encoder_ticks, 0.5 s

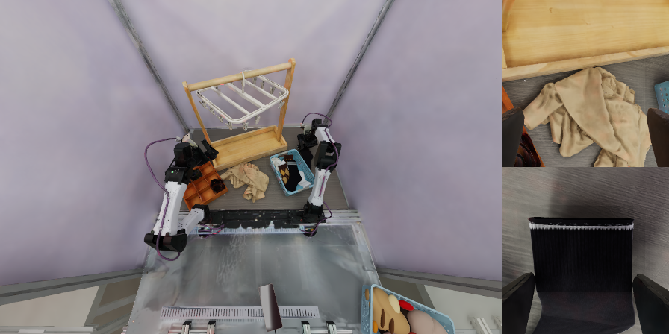R joints -11 134 114 -51 -12 -24, 496 -371 44, 34 16 -93, 28 -96 -6, 72. L joints -5 50 62 -41 5 -30, 272 245 298, 86 -18 -49, 9 -88 48, 88. Camera -188 4 950, 50 2 -86, -1 -100 -3
1926,3577,3340,1469,1910,1777,72,1988,2622,2754,1584,2106,1708,88

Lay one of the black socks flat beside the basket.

1882,3395,3024,1847,1802,1798,67,1988,2622,2754,1584,2106,1708,88
